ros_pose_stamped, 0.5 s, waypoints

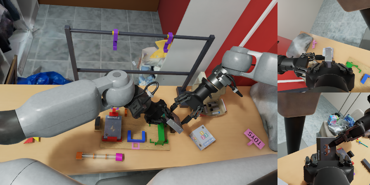R 318 -54 190, -36 64 -68, 59 72 37, 63. L 301 -37 208, -14 -75 -64, -36 65 -67, 16. Camera 15 232 873, 53 -20 -83, -16 -98 14
right_pose: {position: {x: 0.3180, y: -0.0537, z: 0.1895}, orientation: {x: -0.242, y: -0.883, z: -0.287, w: 0.282}}
right_gripper: {position: 0.0626}
left_pose: {position: {x: 0.3009, y: -0.0370, z: 0.2083}, orientation: {x: 0.139, y: -0.896, z: 0.397, w: 0.140}}
left_gripper: {position: 0.0156}

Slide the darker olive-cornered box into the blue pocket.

right_pose: {position: {x: 0.3182, y: -0.0527, z: 0.1896}, orientation: {x: -0.242, y: -0.883, z: -0.287, w: 0.282}}
right_gripper: {position: 0.0556}
left_pose: {position: {x: 0.3009, y: -0.0370, z: 0.2083}, orientation: {x: 0.138, y: -0.896, z: 0.398, w: 0.141}}
left_gripper: {position: 0.0296}
